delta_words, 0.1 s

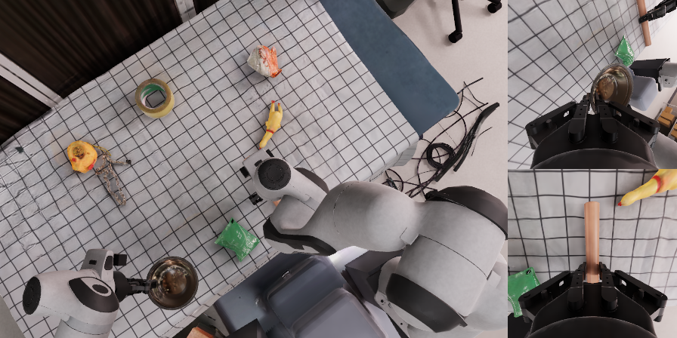R 42 1244 130, 1 100 0, 82 0 58, 25. L -273 1151 -118, 47 88 -3, 88 -47 -4, 10. Camera 1268, 0 99 15, 100 0 0

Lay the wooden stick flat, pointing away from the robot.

R up 2 near 1 tipaway 0 close 18 L right 0 close 10
